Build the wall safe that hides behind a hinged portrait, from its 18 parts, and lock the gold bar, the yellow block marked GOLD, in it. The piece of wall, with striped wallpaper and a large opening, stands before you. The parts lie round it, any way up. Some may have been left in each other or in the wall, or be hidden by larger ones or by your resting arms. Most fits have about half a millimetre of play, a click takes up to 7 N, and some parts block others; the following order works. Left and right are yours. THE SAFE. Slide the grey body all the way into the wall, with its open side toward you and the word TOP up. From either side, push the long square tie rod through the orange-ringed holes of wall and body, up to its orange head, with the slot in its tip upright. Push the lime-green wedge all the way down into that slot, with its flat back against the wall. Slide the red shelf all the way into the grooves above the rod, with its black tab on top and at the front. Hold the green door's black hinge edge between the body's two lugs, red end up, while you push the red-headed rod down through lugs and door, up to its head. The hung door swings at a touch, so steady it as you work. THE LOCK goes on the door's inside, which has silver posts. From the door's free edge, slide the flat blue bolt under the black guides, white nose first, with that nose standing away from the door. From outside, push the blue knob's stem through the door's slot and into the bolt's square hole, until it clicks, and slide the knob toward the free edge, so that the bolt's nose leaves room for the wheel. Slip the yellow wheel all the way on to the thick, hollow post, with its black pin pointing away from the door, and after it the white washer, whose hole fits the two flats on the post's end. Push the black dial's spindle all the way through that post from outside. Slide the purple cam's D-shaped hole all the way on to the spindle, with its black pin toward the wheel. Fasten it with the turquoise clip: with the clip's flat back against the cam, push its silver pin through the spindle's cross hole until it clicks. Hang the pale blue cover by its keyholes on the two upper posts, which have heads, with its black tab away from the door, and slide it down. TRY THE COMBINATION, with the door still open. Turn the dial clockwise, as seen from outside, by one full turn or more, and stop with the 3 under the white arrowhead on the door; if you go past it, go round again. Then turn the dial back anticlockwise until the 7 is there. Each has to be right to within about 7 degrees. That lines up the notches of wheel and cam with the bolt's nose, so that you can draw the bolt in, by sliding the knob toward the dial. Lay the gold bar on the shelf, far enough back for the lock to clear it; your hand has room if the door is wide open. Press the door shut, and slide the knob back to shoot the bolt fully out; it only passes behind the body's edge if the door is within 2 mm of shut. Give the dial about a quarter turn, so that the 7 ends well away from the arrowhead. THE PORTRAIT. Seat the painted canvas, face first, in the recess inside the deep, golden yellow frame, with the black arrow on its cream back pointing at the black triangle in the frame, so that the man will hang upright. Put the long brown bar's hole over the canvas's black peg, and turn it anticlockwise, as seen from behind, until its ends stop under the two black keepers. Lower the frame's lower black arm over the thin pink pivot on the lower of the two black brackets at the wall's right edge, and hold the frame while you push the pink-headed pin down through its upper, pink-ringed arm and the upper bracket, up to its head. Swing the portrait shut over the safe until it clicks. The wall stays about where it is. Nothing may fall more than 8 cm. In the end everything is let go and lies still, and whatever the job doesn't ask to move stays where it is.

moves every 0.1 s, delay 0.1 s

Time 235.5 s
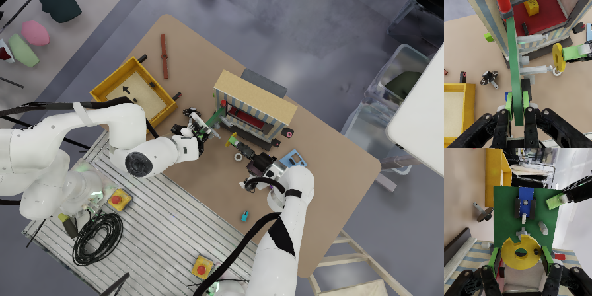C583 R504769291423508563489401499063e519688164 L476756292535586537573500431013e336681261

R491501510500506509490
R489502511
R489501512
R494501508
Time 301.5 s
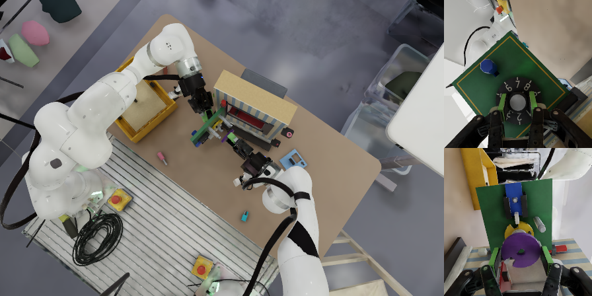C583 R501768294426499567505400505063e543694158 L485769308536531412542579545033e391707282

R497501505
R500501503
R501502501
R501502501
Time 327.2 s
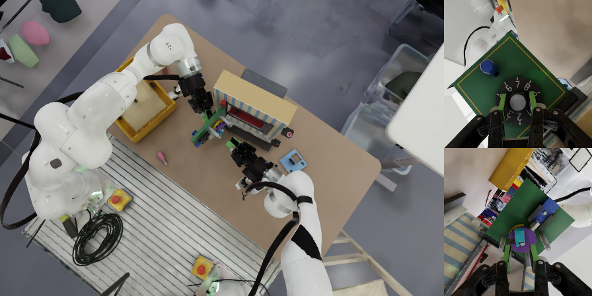C583 R504772290427500568456424453028e545694156 L485769308536531412542579545033e391707282

hold
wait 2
R507503498499499495500
R513506496498498491500
R524509494497497487500
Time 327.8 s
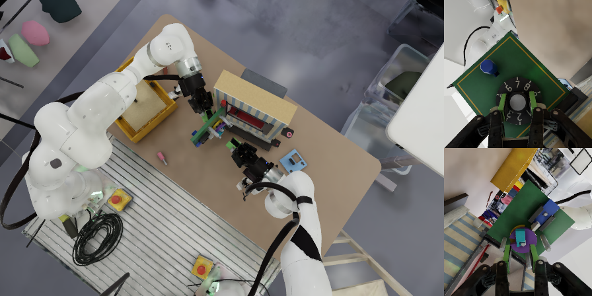C583 R505773289426504567453425453028e544694155 L485769308536531412542579545033e391707282

R529512492497496485500
R521509494498497490500
R520508495499498491509
R524512493499497489509
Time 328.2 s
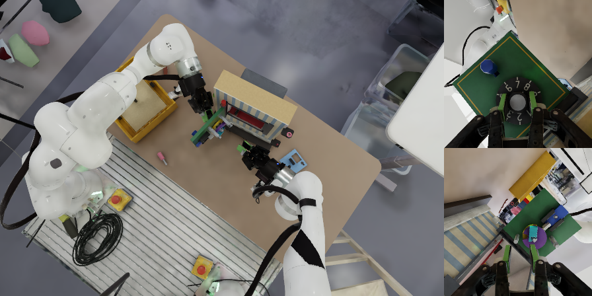C583 R515777286425519564443433453030e541691154 L485769308536531412542579545033e391707282

R529511493498497489506
R528509492498497490500
R529512491498497489500
R530512492497498489500
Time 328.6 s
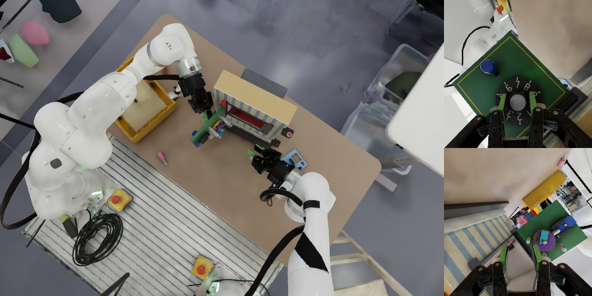C583 R527782283427533560434442452037e541691153 L485769308536531412542579545033e391707282

R529512493498497489500
R530513492498497489500
R530512492498497490500
R530513492498497489500
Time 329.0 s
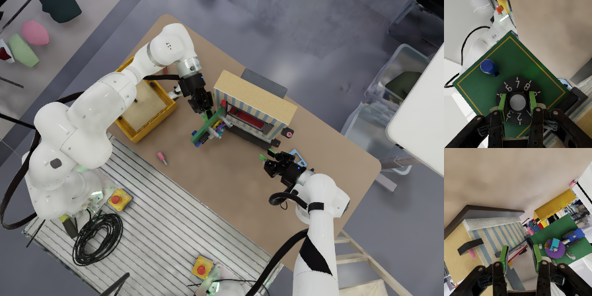C583 R540787278431546556427452450037e541691152 L485769308536531412542579545033e391707282

R530514493498497488500
R530514494498498489500
R530514494498497489500
R531515494498497488500
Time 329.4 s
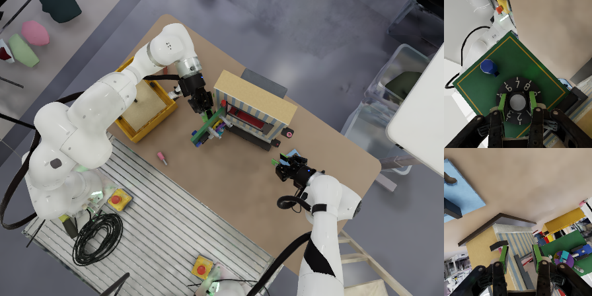C583 R553792275438559552422464449037e542692152 L485769308536531412542579545033e391707282

R527513495498497489500
R525513495498497488500
R524514496498497488500
R521512497498498490500
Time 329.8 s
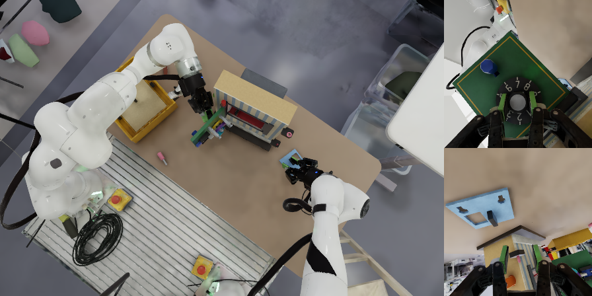C583 R564798272448571548419476446037e543692153 L485769308536531412542579545033e391707282

R511507499499499495500
R509506500499499494500
R510508500499498491500
R510509500499498491500
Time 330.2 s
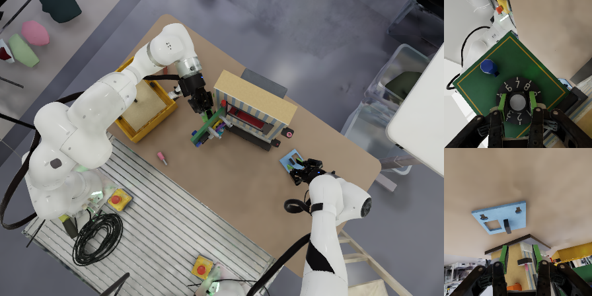C583 R570801271454577545418484445037e544693154 L485769308536531412542579545033e391707282

R507507499499498494500e502501500
R507505499499499495500
R506505500499499493500
R504507502499498491500
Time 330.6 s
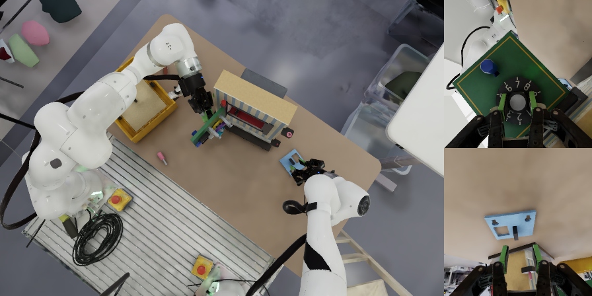C583 R573803270461582543418491443037e543693154 L485769308536531412542579545033e391707282

R502508502498498490500
R503507501498499492500
R502504500499499496500
hold
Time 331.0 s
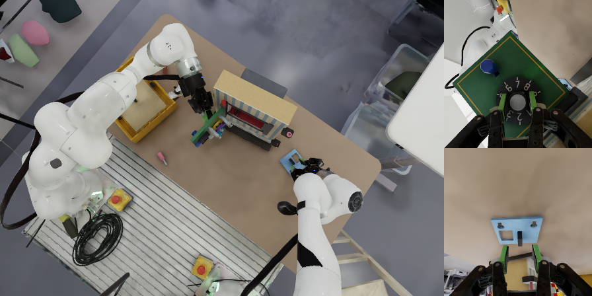C583 R574806270470586540419499441037e541692156 L485769308536531412542579545033e391707282

hold
hold
hold
R498508504
R495517508
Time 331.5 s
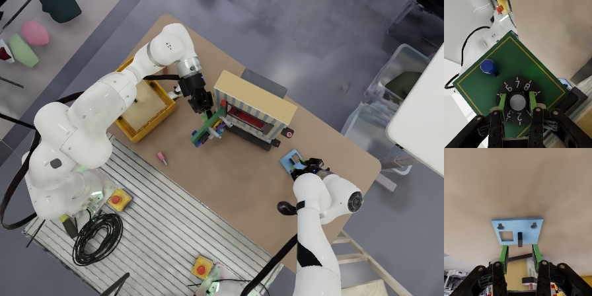C583 R574806270470587540420500440037e542693156 L485769308536531412542579545033e391707282

R495519509
R497514508
R500504503500500499462
R500501502500500499462
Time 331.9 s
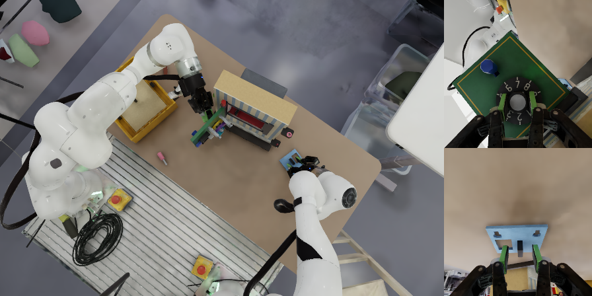C583 R572812273470587540420500440036e544695158 L485769308536531412542579545033e391707282

R501501501500501500466
R501501500500501500475
R500500500500500500484
R500500501500500500491
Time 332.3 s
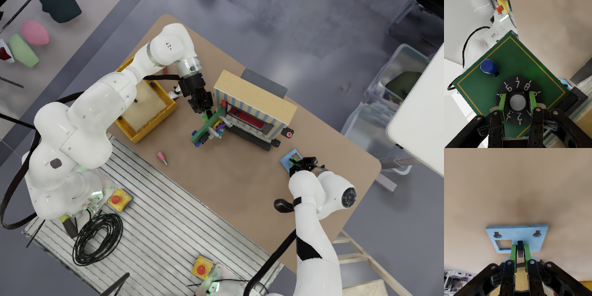C583 R572813273470587540420500441009e544695159 L485769308536531412542579545033e391707282

R500500500500500500491
R500500500500500500491
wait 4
R500495500
R500490500
R500476500
R499466499
R498476499
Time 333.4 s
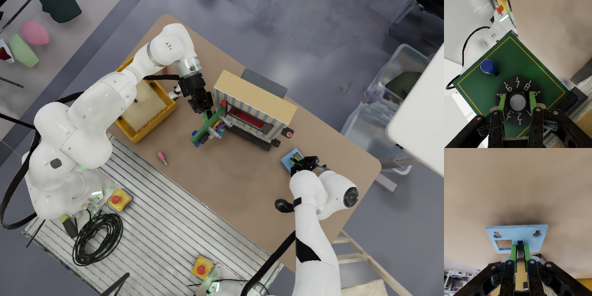C583 R573807274471587540420500441009e542694158 L485769308536531412542579545033e391707282

R498493498
R499505499
hold
R499498500
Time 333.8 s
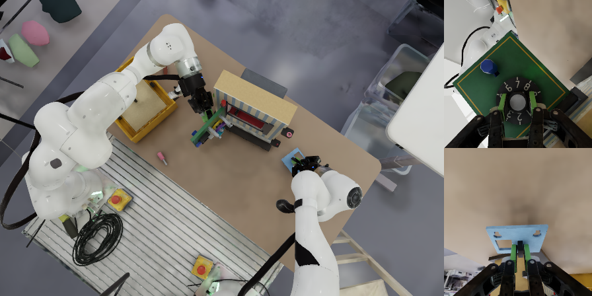C583 R572803273470587540420500441009e540692156 L485769308536531412542579545033e391707282

R499498500
hold
hold
hold
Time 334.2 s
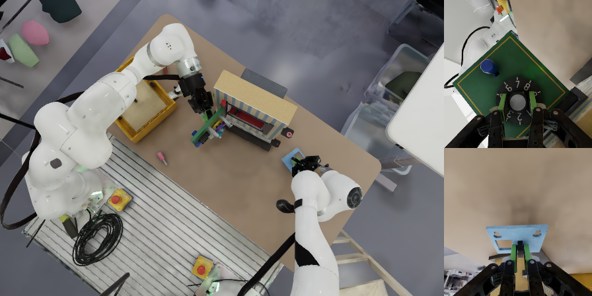C583 R572803273470587540420500440009e540692156 L485769308536531412542579545033e391707282

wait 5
R495494498502497499491
R491487497503493497491
R490486495506488496491
R491490496507485495491
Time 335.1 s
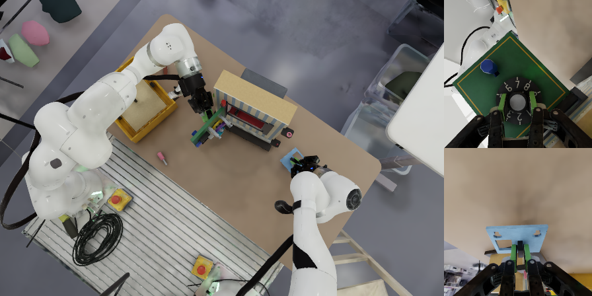C583 R570799273470586541425505434009e538690155 L485769308536531412542579545033e391707282

R492495496508484496491
R490493496508484495491
R488490496508485495491
R487491494508485494491
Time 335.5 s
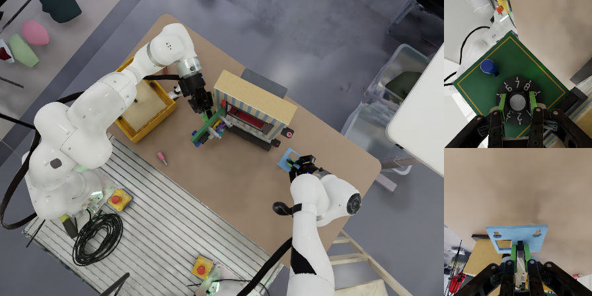C583 R566796271466584543444518419009e535688152 L485769308536531412542579545033e391707282

R486492495509484494491
R486492495509485494491
R486491495509485495491
R485490495509485494491
